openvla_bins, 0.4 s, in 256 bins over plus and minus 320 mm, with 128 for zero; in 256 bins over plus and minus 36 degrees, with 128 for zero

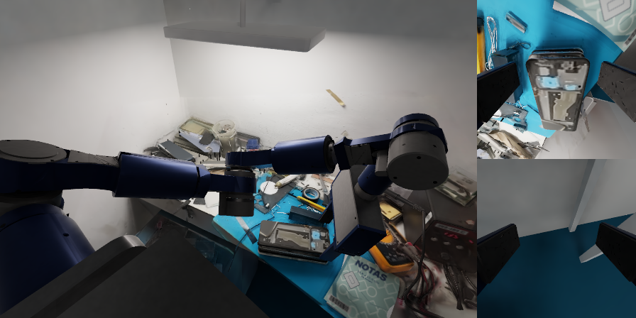R 644 547 493, 52 19 83, 75 37 -55, 86. L 201 178 519, -12 70 70, -23 67 -70, 85. Base. Head 41 38. Camera 526, -1 -79 -61

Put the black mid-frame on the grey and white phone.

128 128 128 128 128 128 255 129 122 123 128 128 128 251 128 128 128 128 128
